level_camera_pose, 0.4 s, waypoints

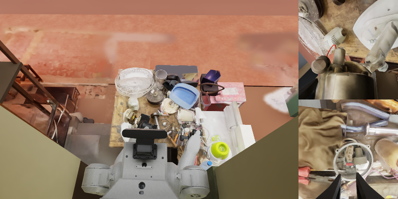R 318 1507 481, -7 100 2, 7 -1 100, 20. L -79 1266 566, -17 82 55, -33 48 -81, 80. Camera 1623, -2 86 52, 100 2 0
R579877370493600502507499600020 L480817391483582555467548419080

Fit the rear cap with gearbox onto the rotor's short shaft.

L475816394479580556467549419039
